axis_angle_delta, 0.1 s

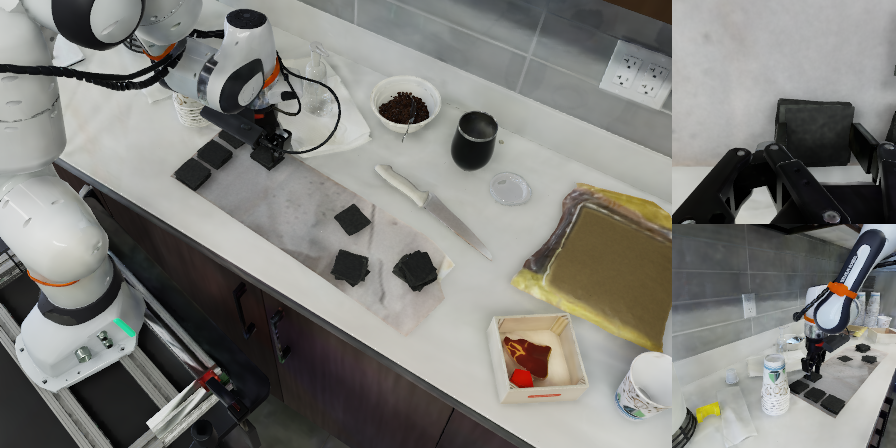R 456 85 20, 0 0 -100, -16 99 0, 49. Camera -50 -661 1043, 39 41 -82, 72 -69 0

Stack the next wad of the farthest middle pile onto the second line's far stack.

position: -0.1 -0.1 0.1; rotation: -0.02 -0.01 -1.00 0.4; gripper: 6.2
